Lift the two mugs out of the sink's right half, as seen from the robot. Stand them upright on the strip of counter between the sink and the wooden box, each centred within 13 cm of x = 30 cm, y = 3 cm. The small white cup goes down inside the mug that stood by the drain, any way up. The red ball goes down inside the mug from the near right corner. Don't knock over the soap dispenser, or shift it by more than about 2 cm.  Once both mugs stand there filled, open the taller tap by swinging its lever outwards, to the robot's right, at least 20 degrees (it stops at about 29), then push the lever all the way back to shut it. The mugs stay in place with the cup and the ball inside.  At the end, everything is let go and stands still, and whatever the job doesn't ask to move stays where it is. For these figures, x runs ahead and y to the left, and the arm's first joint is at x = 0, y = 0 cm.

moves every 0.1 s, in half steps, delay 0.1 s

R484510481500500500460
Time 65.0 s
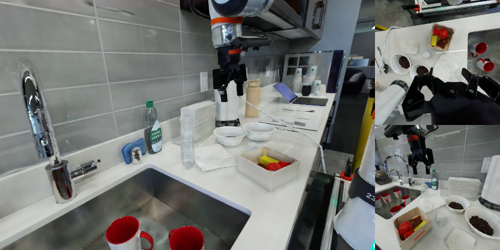C519 R534534396512599498427508432087e598428309

R467518460500500500460
R451530441498504499460
R438538429498508499462
R435542426497510498472
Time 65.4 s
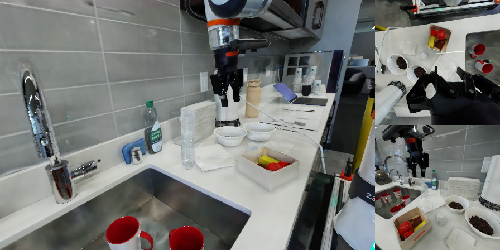C519 R531536391513599498428508432059e597428309

R451532448498508499482
R453534449497510500492
R451536448496512499500
R444542438494514498500
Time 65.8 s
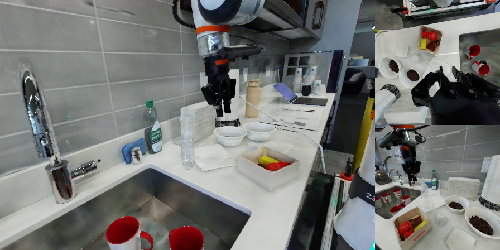C519 R524542382515599496426508433035e595427310

R453534449497512498500
R451536448497512498500
R448538446496514499500
R441544438494516498500
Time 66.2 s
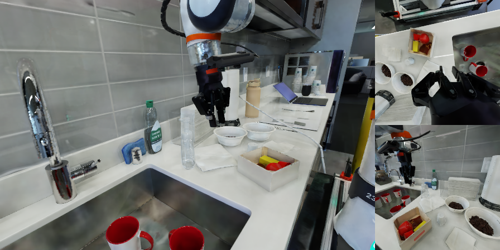C519 R518547373517598493424508436035e591427313

R451534452496514499500
R449538451495514497500
R443540449494514498500
R436544442492516497500
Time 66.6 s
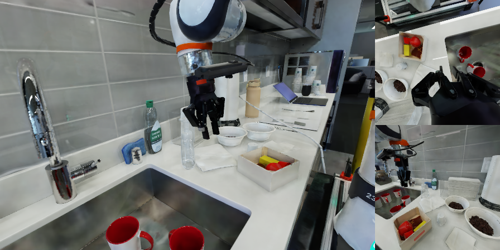C519 R512553365518598489421508440035e586427315

R444534455494514498500
R444538455492514497500
R441544453492516497500
R435552446492516497500
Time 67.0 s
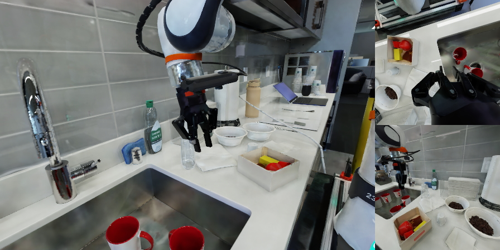C519 R506559358519597485418508444035e580428319

R445542456495514497500
R445548456492514497500
R445554456492514497500
R442562451492516497500
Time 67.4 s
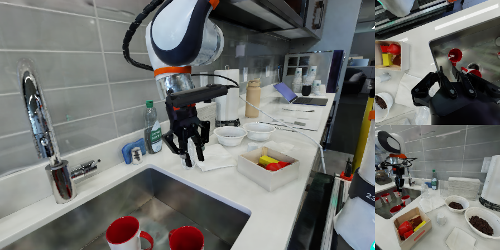C519 R499566351521596482415508448035e572430323

R451550462494514498500
R450556460492514497500
R450560460492514497500
R447570454492516497500
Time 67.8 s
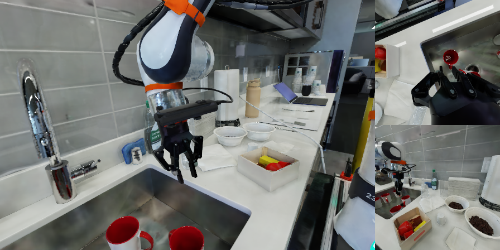C519 R494574345521595478413508451035e564433328

R455556463494514498500
R454562462494514498500
R454566462494514498500
R453570459492514497500
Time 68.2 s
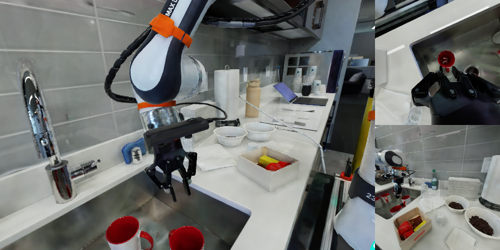C519 R490583340521594474411508455035e556437332

R458558465494512498500
R462554468494510498500
R465548473496510499500
R469542475497508500500
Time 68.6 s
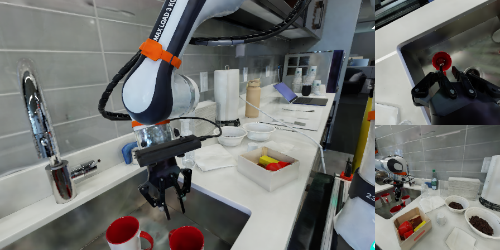C519 R486592336522593471410508458035e548442336

R472536477498508499500
R475530480500508500500
R478524482500508500500
R479520485499506502500
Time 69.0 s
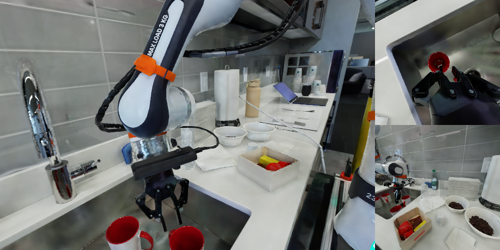C519 R484598333522593470409508459035e544445337

R480518486499506502500
R480516486499506502500
R480516486500506500500
R482512487500506500500
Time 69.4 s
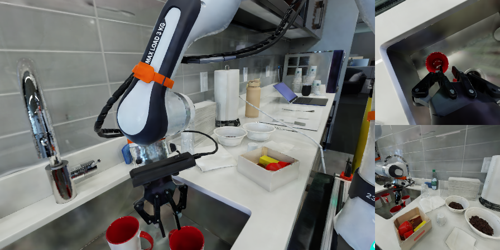C519 R483600332522593469409508459035e542447338

R484508488500506500500
R486504492
R486500495
R488500496
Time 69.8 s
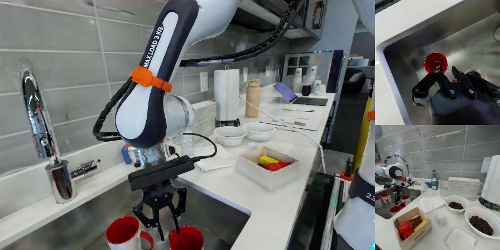C519 R482602331522593469409508459035e541448338

R489500495
R493500495
R497500498
hold
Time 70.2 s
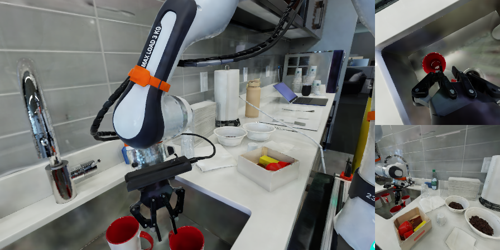C519 R481601330521593469408508461035e540448338

hold
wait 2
R507522497
R510538493
R514548490
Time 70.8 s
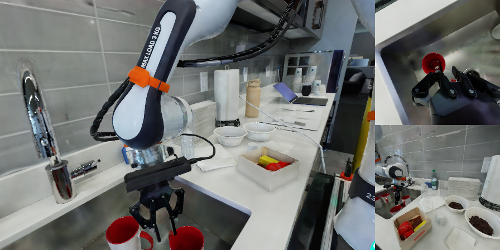C519 R481602330521593469408508462035e540449338

R517550487
R515544489
R513534489
R510524493
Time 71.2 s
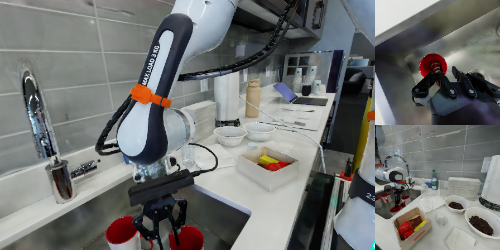C519 R482609328521592468408508462035e536453340

R509520494
R507512497
R508512499
R510512497
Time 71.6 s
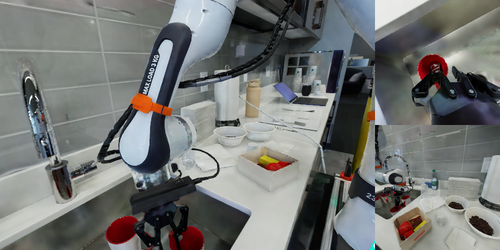C519 R483612327521592468408508462035e535455341

R510512497
R508508499
R507502500
R506498502
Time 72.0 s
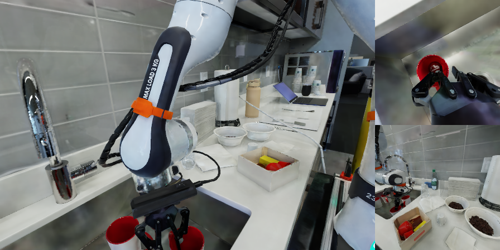C519 R483614327521592468408508462035e534456341

R505498503
R505498503
R505498503
R505498503500498500464
R504496501500498500464
R504496501500498500468
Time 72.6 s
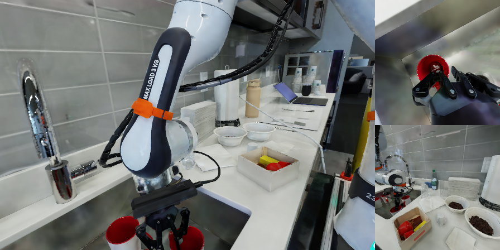C519 R483614327521592468408508462027e534456341

R504496501500498500478
R504496501500498500487
R504496501500498500490
R504496501500498500490
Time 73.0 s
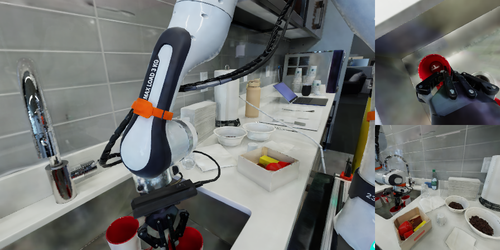C519 R484614327521593468408508462010e534456341

R504496501500498500490
R504498501
R503498500
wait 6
R500476500
R500452500
R499410504500510500490
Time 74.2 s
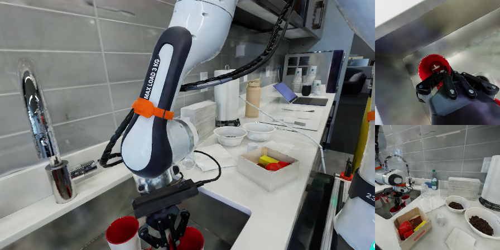C519 R484614327521593469408508461010e535454340

R499370509500518500490
R500340514500532500490
R505326521500540500490
R512324528500548500490
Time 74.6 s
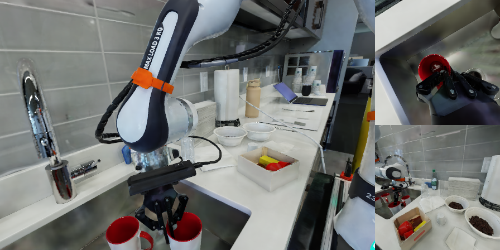C519 R483599329518593467405507468010e543446336

R518328533500552497490
R524334539500554497490
R526340546500556497490
R530346554501558498490
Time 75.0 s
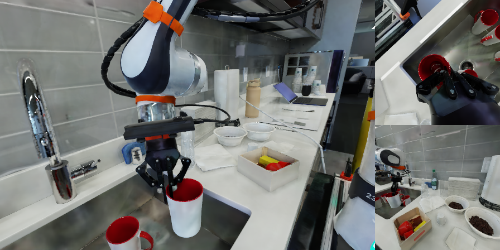C519 R484576334510593464401507491010e560434329

R533350560501558498490
R537356568501558498490
R539360572500560497490
R546368580500560497490
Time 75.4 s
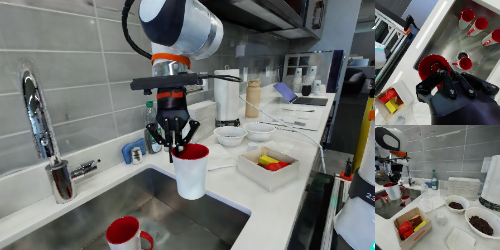C519 R489555344500593463402507517010e577429320

R552376586498560499490
R553402584498554499490
R555426581500548497490
R553446577500542497490
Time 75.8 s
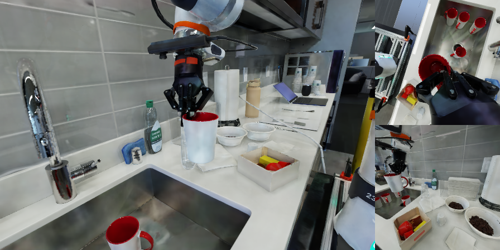C519 R496539356490593464410506542010e589427313

R535466554501530496490
R537478558501528496490
R541486566499530494490
R552490582500534493490
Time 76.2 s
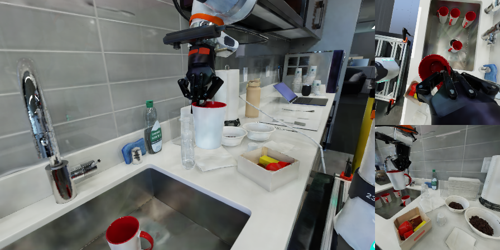C519 R502534365484593466417506555010e594427310

R543490570500528493490
R542506569502528494490
R537524568502528494490
R539538577503532492490
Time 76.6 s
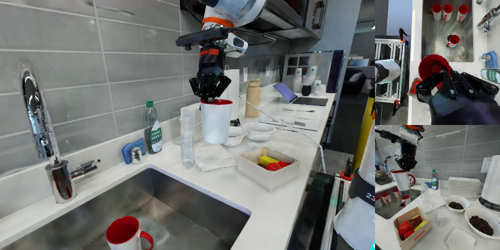C519 R509535373480592467424506565010e594427311

R529560570503534492490
R519580560502534494490
R507592549502534494490
R497570535501526496490
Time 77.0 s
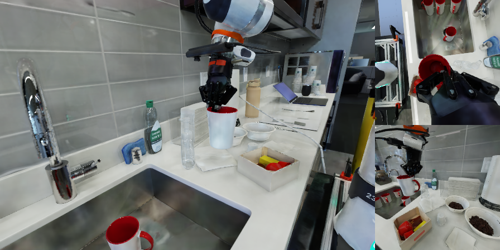C519 R515543380476593471433506574010e593427313

R490572527500522497490
R485574521500518497490
R482568519498516499490
R478570514498510499490
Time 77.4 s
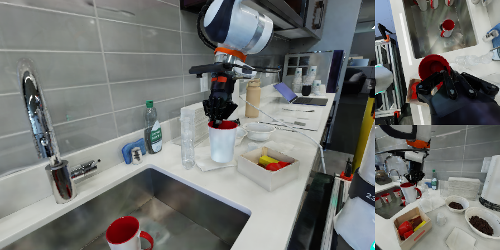C519 R516555381475593473441507580010e589427318

R475564511500506500490
R476552513
R478546514
R480538515
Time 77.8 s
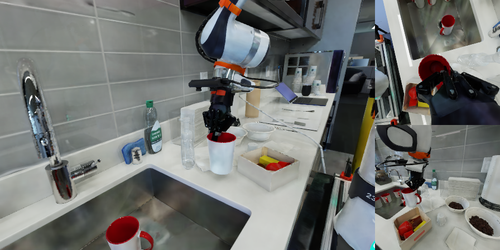C519 R515564381475593473443508582010e584428323

R481530516
R481528516
R481524516
R481520516
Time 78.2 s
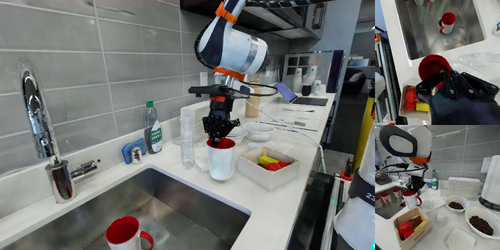C519 R515568381475593473443508582010e582428326

R481518516
R481518516
R481518516
R481520516
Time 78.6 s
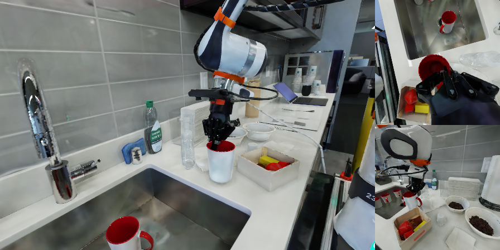C519 R515570381475593473443508582010e580429327

R482516514
R482512514
R481508516
R484508516
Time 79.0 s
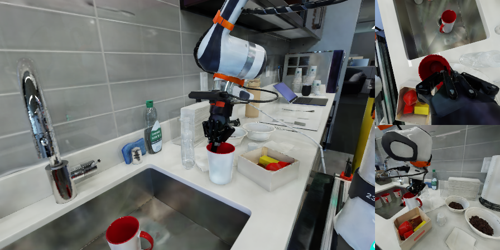C519 R515572381475593473443508582010e579429328

R484508516
R485508514
R488508513
R493508510
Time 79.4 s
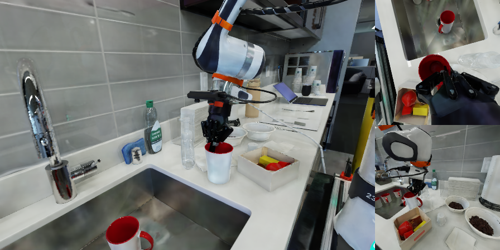C519 R513572381474593474443507582010e579429329

R500508507
R504508505
R506508502
R506508502
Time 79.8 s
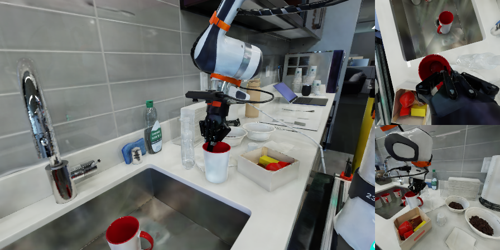C519 R512572382474593474443507582010e578429330

R507508500
R507508500
R507506500500500497514
R507504500500500497512
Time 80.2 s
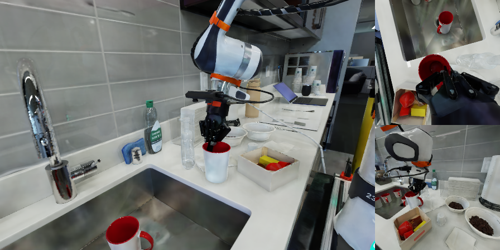C519 R512572382474593474444507582010e578429330

R507502500500500497512
R504496501
R502462504
R501430506
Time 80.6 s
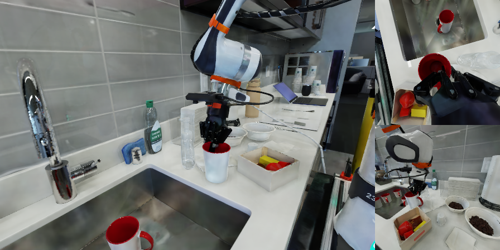C519 R512573382474593474444508582022e577430330

R525408510500492500500
R551392514501486498500
R568402512503472500500
R573418505504462501500
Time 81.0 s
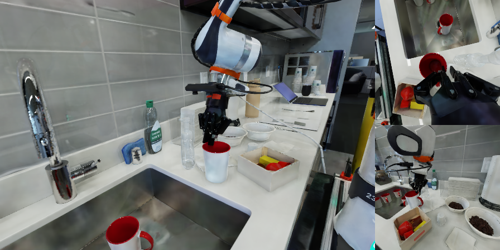C519 R513565386475593473439507579022e581429328

R571440494504452501540
R568456487504446501540
R566468483503444500539
R564474482503444500529
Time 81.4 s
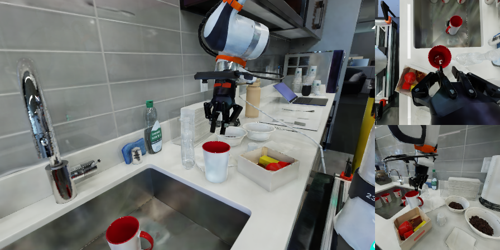C519 R521558387479593470423503563039e585428323

R566478481503444500520
R564480479504444501511
R564480479503444502500
R563482477503444502500
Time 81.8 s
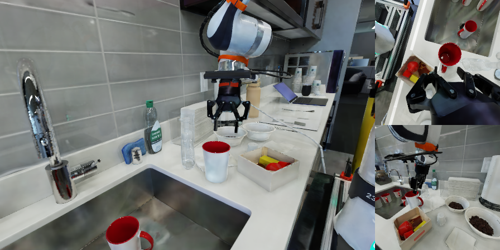C519 R527558385487593467408501540064e586428323

R563484477503444502500
R563488474503444502500
R563490471502444501500
R564492469502444501500
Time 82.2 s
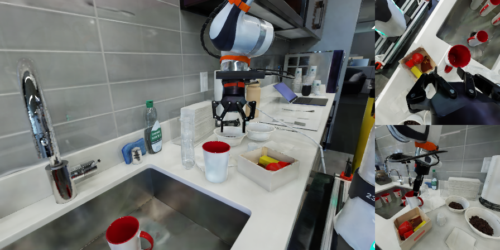C519 R533558384494593465401498513064e587428323

R561494470502444501500
R561496470503444502500
R560496471503444502500
R558498470503442502500
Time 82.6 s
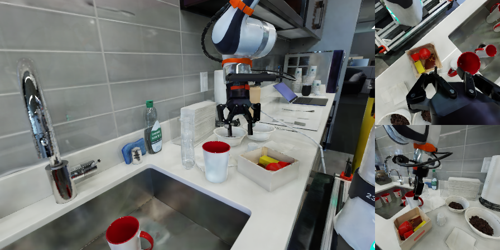C519 R539560382501593464401495485064e587428323

R557498469500442503500
R555500471500442503500
R554504472500444503500
R554504472502444504500
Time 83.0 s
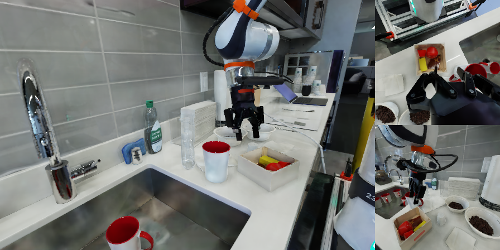C519 R544563380509593464410492458064e588427322

R553508474502444504500
R552510476505442503500
R551512477505444503500
R548510478505450503500
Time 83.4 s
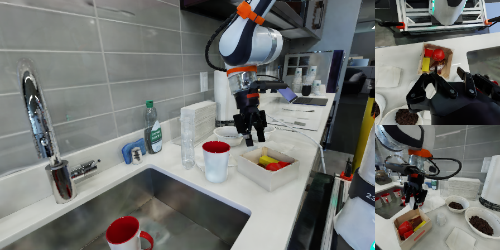C519 R550566377516593466425489435064e588427322

R541506480505458503500
R534504483505466503500
R529502487505472503500
R527502487506476502500
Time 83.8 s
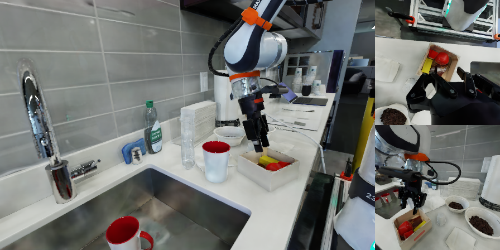C519 R554570375521593469439487422064e589427321

R525500489504478501500
R525500489504480501500
R524502490506480502500
R520498492506484502500
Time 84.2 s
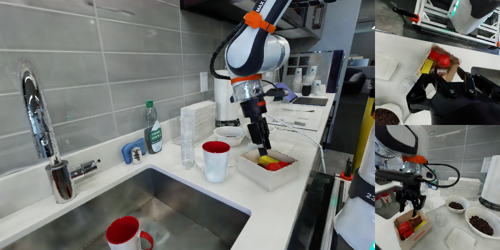C519 R556572373523592470447486416064e589427321

R517496493506490502500
R513492495507494500500
R512490497507494500500
R512488497507496500500
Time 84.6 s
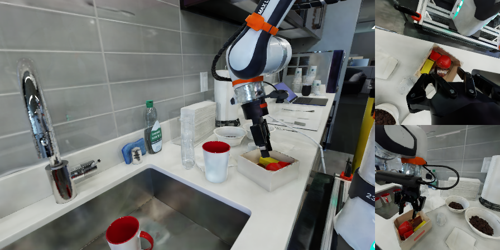C519 R557573373524593471450486414064e589427321

R512488497507496500500
R510488497506498499500
R505488496
R501492498
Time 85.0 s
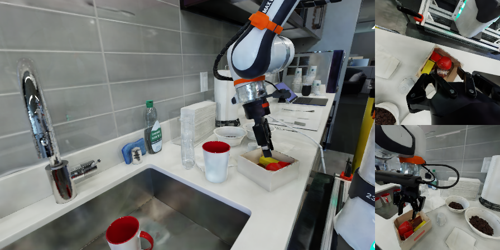C519 R559572373525593473453487413064e591427320

R501494498
hold
hold
hold
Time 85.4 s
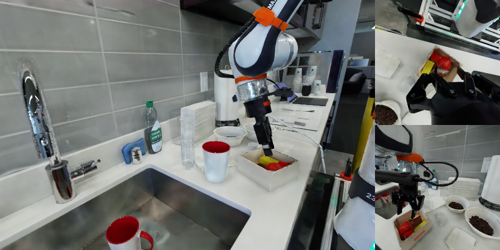C519 R559571372524594474452488413064e593427318

hold
hold
R503528495
R507548490
R508560489
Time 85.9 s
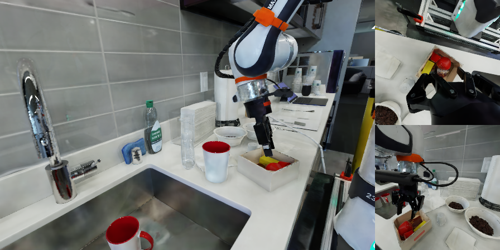C519 R559572372524593474452489413064e592427318

R508564489
R507558493
R505550496
R506542499
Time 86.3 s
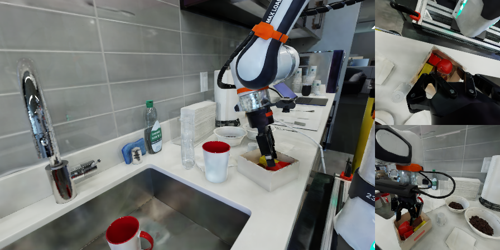C519 R561579369525593473452488413064e588428323

R504536501
R502528501
R502526501
R502526501
